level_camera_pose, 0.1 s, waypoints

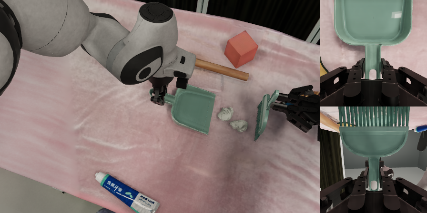R 305 691 387, -97 0 25, -25 0 -97, 19. L 6 787 461, 4 100 -2, -25 -1 -97, 28. Camera 840, 0 88 48, 100 0 0
R576673347403500525475500403019 L501697365504600498475499403028

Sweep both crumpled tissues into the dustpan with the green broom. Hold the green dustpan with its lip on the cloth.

R576672346403500525475500403000 L501696365504600499475500403000
